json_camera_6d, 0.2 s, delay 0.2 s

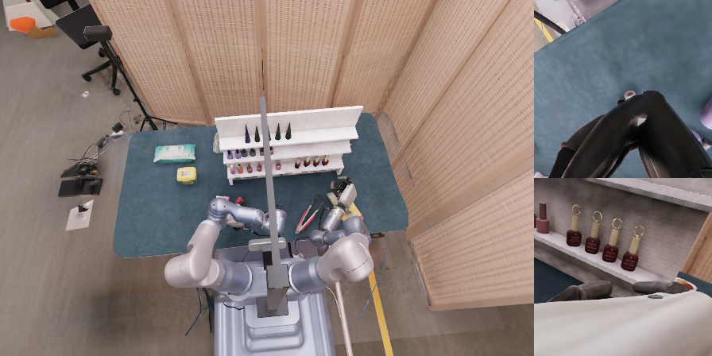R 324 10 1322, -49 -77 42, 84 -54 -2, 22, tips -11 94 114, -30 116 140, -36 77 107, -45 70 82, -59 66 70. L -90 199 1293, 35 25 90, -89 -20 40, 28, tips 0 91 116, 17 117 145, 21 79 91, 37 76 80, 50 77 62. Camera 1289, 0 -46 -89
{"right": {"position": [0.324, 0.010, 1.322], "rotation": [-0.238, -0.346, -0.908, 0.841, -0.540, -0.015], "gripper": 0.022, "thumb": [-0.011, 0.094, 0.114], "index": [-0.030, 0.116, 0.140], "middle": [-0.036, 0.077, 0.107], "ring": [-0.045, 0.070, 0.082], "little": [-0.059, 0.066, 0.070]}, "left": {"position": [-0.090, 0.199, 1.293], "rotation": [-0.277, 0.948, -0.155, -0.895, -0.196, 0.401], "gripper": 0.028, "thumb": [0.000, 0.091, 0.116], "index": [0.017, 0.117, 0.145], "middle": [0.021, 0.079, 0.091], "ring": [0.037, 0.076, 0.080], "little": [0.050, 0.077, 0.062]}}

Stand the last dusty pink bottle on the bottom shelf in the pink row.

{"right": {"position": [0.323, 0.010, 1.322], "rotation": [-0.238, -0.346, -0.908, 0.841, -0.540, -0.015], "gripper": 0.027, "thumb": [-0.011, 0.094, 0.114], "index": [-0.030, 0.115, 0.140], "middle": [-0.036, 0.077, 0.107], "ring": [-0.045, 0.070, 0.082], "little": [-0.059, 0.066, 0.069]}, "left": {"position": [-0.086, 0.212, 1.312], "rotation": [-0.243, 0.956, -0.165, -0.904, -0.161, 0.396], "gripper": 0.034, "thumb": [0.000, 0.091, 0.115], "index": [0.017, 0.117, 0.145], "middle": [0.021, 0.079, 0.091], "ring": [0.037, 0.076, 0.080], "little": [0.050, 0.077, 0.062]}}
